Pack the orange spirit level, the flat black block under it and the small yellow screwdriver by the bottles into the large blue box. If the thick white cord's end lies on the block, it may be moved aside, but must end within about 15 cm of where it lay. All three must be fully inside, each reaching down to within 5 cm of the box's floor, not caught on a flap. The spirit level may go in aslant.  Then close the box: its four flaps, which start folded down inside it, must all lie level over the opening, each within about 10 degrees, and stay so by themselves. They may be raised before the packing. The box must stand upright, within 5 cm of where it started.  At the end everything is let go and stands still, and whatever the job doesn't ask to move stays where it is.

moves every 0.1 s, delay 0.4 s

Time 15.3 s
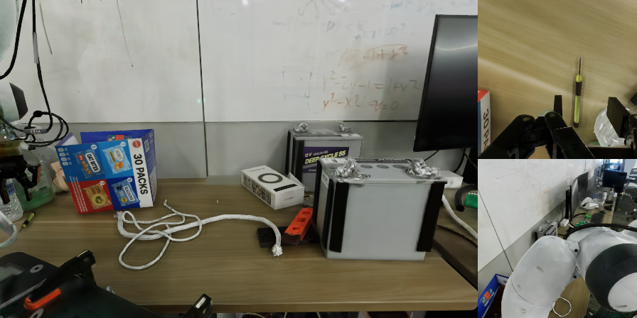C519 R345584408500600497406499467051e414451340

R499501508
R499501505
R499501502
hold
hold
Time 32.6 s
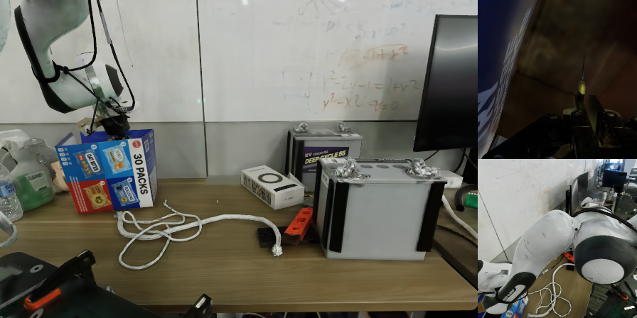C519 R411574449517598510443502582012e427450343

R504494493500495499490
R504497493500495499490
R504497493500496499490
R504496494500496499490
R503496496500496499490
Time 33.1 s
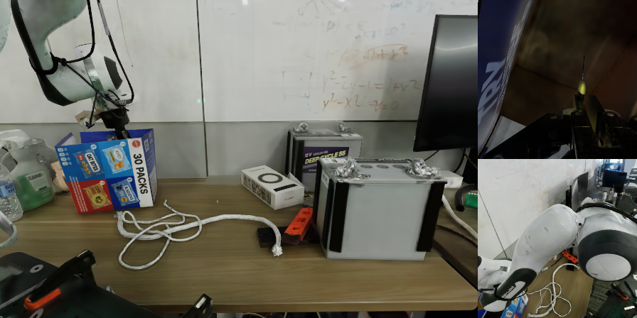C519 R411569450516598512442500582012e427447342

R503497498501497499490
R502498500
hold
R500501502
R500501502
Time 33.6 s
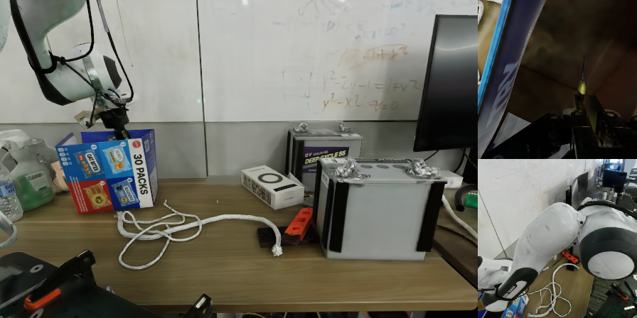C519 R412568448517598511440502580012e427446341

R500501502
R500501502
hold
hold
hold
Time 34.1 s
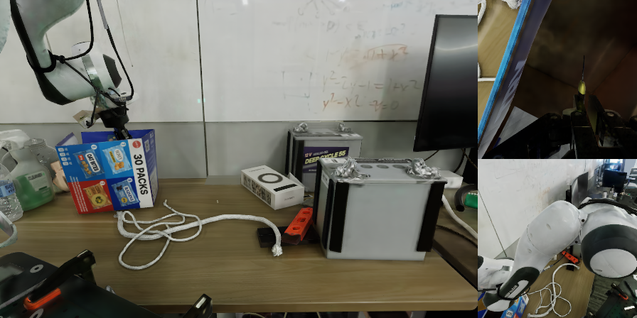C519 R412567448517598512439501579012e427445340

hold
R491498500
R483494499
R475485498
R470476498
R471461498
R474450496499503499490
R485442495498503500490
R493439495497503500490
R508442493495500503490
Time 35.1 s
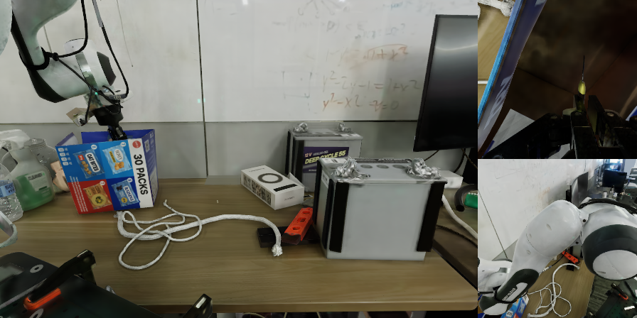C519 R406564448516598514437499578012e426443339

R518446492492496505490
R529459491490492508490
R537469492489490509490
R531481492490491508490
R529493491490491507490
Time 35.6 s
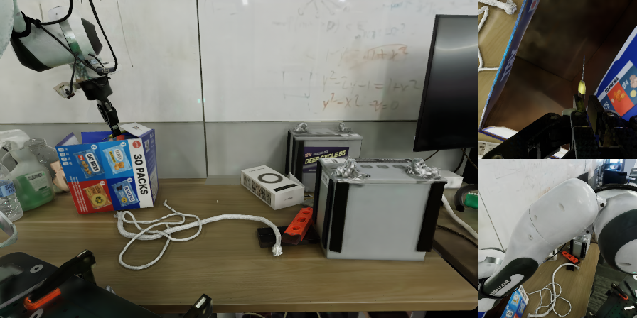C519 R403544449516598515437499577012e426436334

R523501491491490507490
R519505491491490507490
R513505492492493507490
R509508494493495506490
R504510495494497505490
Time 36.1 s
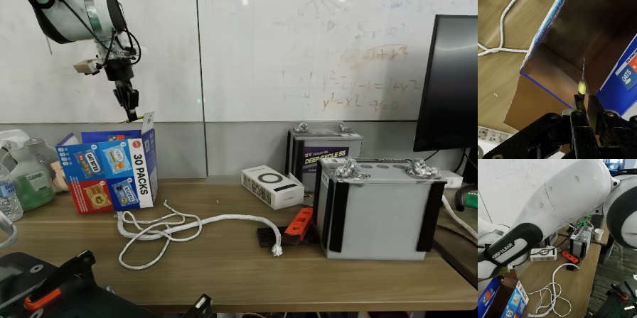C519 R419535448509599508428500570012e435431331

R501512496495498504490
R499512497496498504490
R499511497496499504490
R499510498496499504490
R499509499497499504490
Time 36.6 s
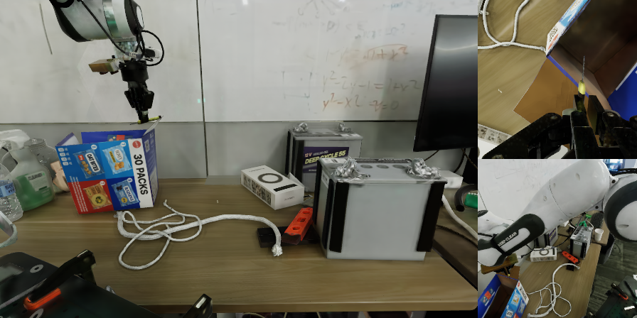C519 R427536447504600504423501564012e439432332

R499509499497499504490
R497508500497499504490
R495506500497500504490
R493505500498500504490
R491503500498500504490
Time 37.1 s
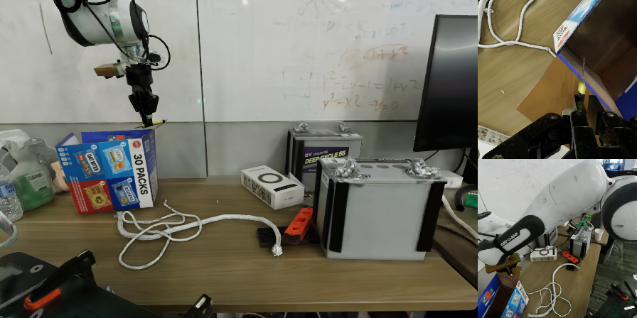C519 R430539447504600502422502563012e440433333

R491503501498500504490
R491503501498500504490
R494502501498500503490
R496501502
R498500502
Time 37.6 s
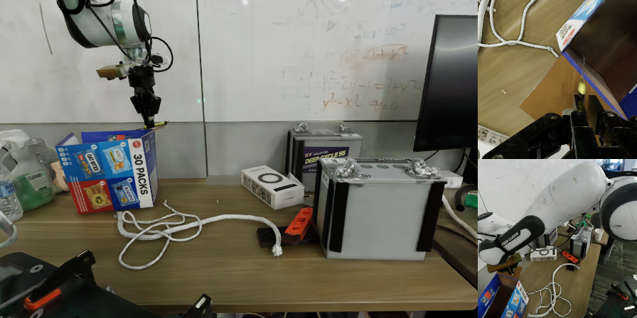C519 R431540446504600501422502562012e441433333

hold
hold
hold
hold
hold
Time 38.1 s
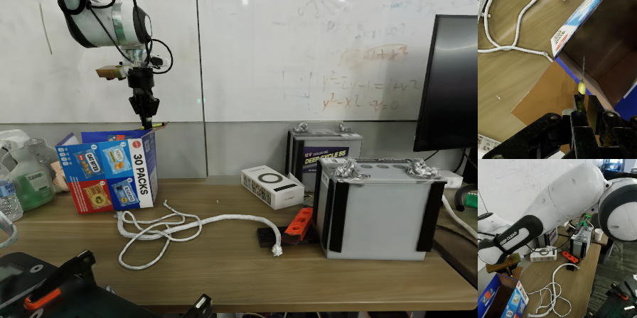C519 R429541447500600500422500562012e441434334

hold
R486498498500495500490
R471495497500489500490
R460493496500486500490
R455492497500484499490
R454491497501482498490
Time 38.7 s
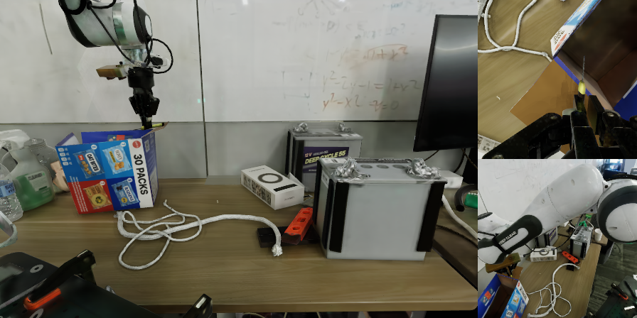C519 R428541447500600499421500562012e441435334

R457492498501482497490
R458493499501482497490
R459494500501482496490
R461494501501482496490
R475497502502468496490
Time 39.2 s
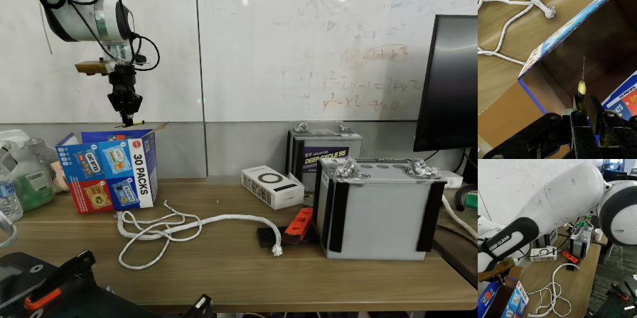C519 R412538446497600499412498547012e438435334

R488499503502454497490
R500501504502444497490
R506502505502439498490
R507502505502437498490
R506502504502436498490
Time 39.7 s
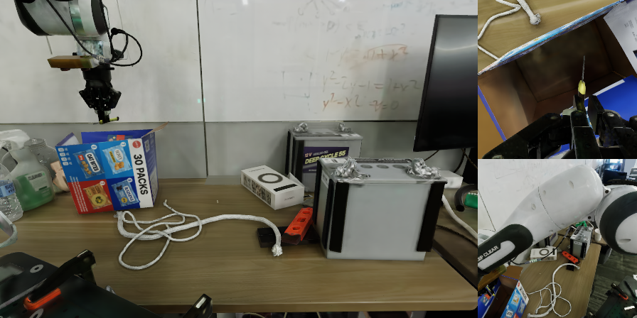C519 R396535444498600499402498518012e433436335

R504501503502436498490
R502501502502436498490
R501501502502435498490
R501502503502435498490
R498516503502454498490
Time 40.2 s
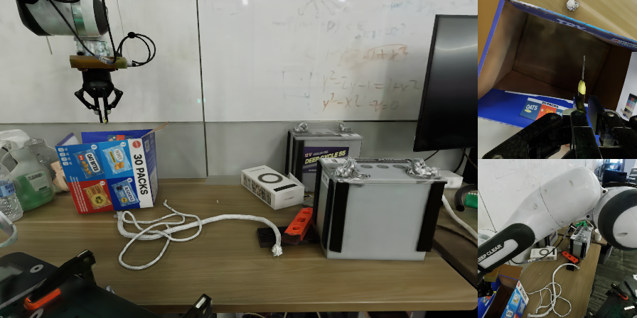C519 R396535445498600499417498444012e436437336

R494531503502473498490
R491543502502487498490
R490551503503494498490
R492554505504496499490
R493553505504497498490
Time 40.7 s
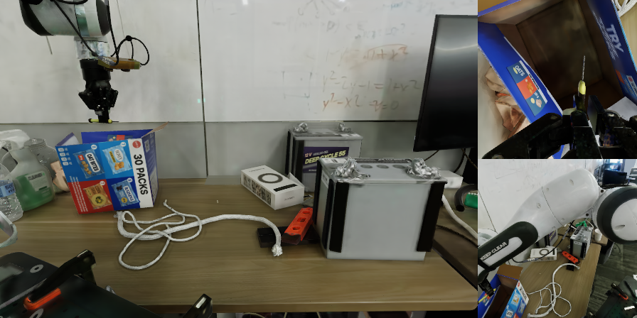C519 R396536445498600498476498403012e439439338

R496552505505498498490
R497551505505499497490
R498550505505499497490
R486535501505499497490
R474520498505500497490
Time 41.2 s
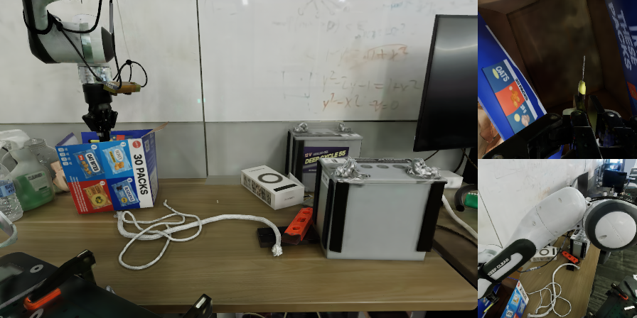C519 R394554444497600496483496401012e439446343

R464507496506500497490
R459499495506500496490
R470489499506501496490
R484482502505501496490
R506477508505501496490
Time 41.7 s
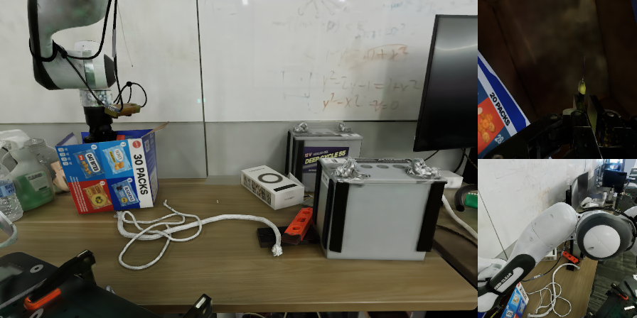C519 R390568442497600495485495401012e438453346

R523474510504501496490
R531467508503501496490
R533461507503500496490
R525452503502499497490
R516447498
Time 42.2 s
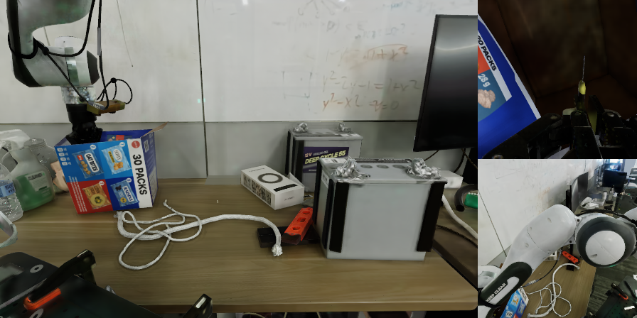C519 R381564442497600498485497401012e434452345

R501444492
R491444489
R477452486
R468460484
R469475485
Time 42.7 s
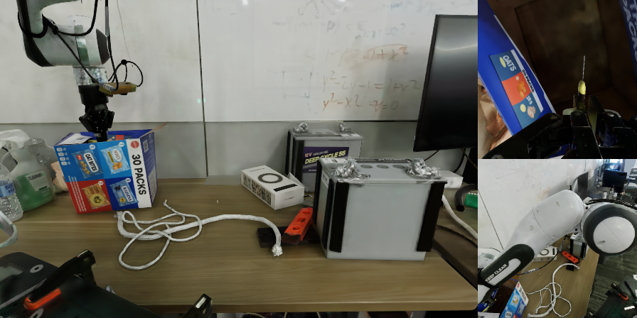C519 R391550446499600500484499401012e437446342

R473488487
R480496490501502498490
R485500492501503498490
R488500494501503498490
R489500494501503498490
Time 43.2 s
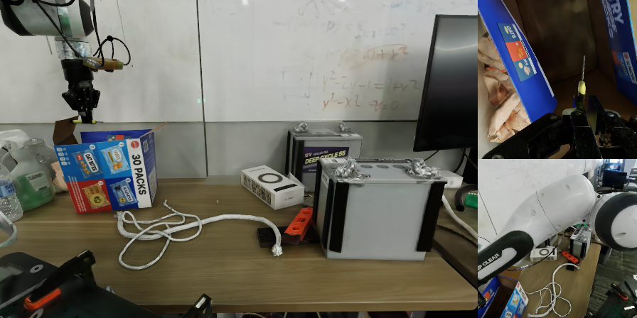C519 R382535443498600499487499401012e435440338

R488500494501502498490
R487501494501502498490
R489501495501502498490
R492500497502503498490
R494500498502503498490
